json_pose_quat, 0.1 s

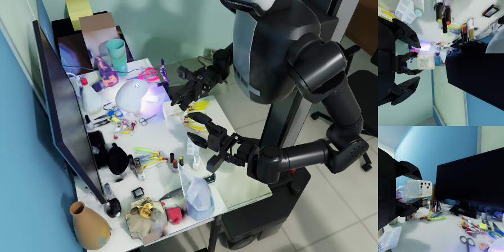R 338 -72 179, 85 52 -1, 2 -4 -100, 58. L 314 15 184, 56 -83 -4, -4 -8 100, 92. Camera 567 702 1047, -23 -60 -77, -93 36 0
{"right": {"position": [0.338, -0.072, 0.179], "rotation": [0.607, -0.626, 0.334, -0.359], "gripper": 0.058}, "left": {"position": [0.314, 0.015, 0.184], "rotation": [0.653, 0.697, 0.186, 0.229], "gripper": 0.092}}

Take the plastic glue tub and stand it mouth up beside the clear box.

{"right": {"position": [0.342, -0.072, 0.183], "rotation": [0.611, -0.618, 0.342, -0.358], "gripper": 0.017}, "left": {"position": [0.316, 0.010, 0.185], "rotation": [0.664, 0.685, 0.199, 0.223]}}
